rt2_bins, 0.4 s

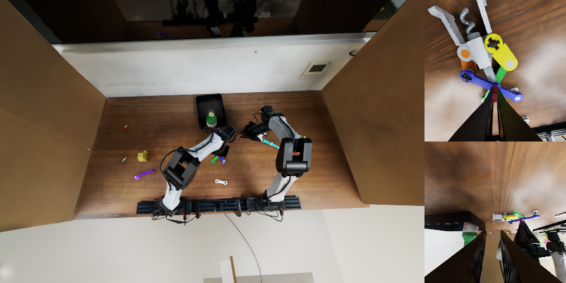R 383 -157 92, 2 65 -76, -100 8 4, 23. L 287 -14 44, -2 0 -100, -37 -93 1, 6. Camera 28 26 910, 37 0 -93, -4 -100 -1

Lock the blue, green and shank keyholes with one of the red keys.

0 119 110 128 128 129 128 195 128 128 128 128 128 108 255
